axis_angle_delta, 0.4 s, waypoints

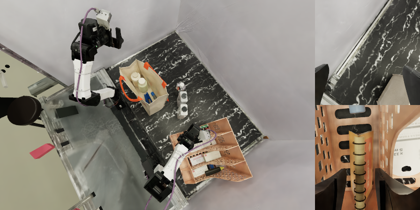R 298 -252 78, 51 -20 -84, -32 -95 3, 36. L 202 449 403, 75 50 -43, 56 -83 0, 91. Camera 91 -147 1044, 14 21 -97, 83 -55 0

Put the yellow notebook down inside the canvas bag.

right position: -0.5 0.2 -1.3; rotation: 0.49 0.76 0.43 0.6; gripper: 0.0
left position: 0.0 0.0 -0.1; rotation: 0.32 0.20 -0.93 0.7
